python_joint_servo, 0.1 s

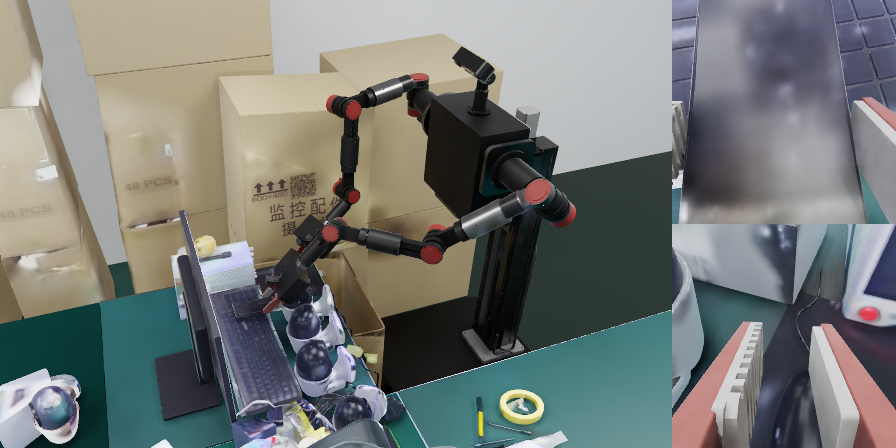R joints -4 105 98 77 5 -47 -11, 557 -94 122, 79 24 -56, 28 -96 -1, 17. L joints -134 -116 118 -44 19 58 -34, 691 94 150, 64 -11 -76, -16 -99 0, 56. Camera 957 1411 1335, -28 -78 -56, -94 34 0
right.servo_j([-0.073, 1.839, 1.704, 1.338, 0.082, -0.816, -0.189])
right.gripper.move(0.017)
left.servo_j([-2.331, -2.027, 2.060, -0.766, 0.331, 1.016, -0.598])
left.gripper.move(0.056)

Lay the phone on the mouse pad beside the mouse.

right.servo_j([-0.059, 1.839, 1.703, 1.384, 0.047, -0.869, -0.170])
right.gripper.move(0.016)
left.servo_j([-2.307, -2.023, 2.061, -0.855, 0.327, 1.074, -0.561])
left.gripper.move(0.015)
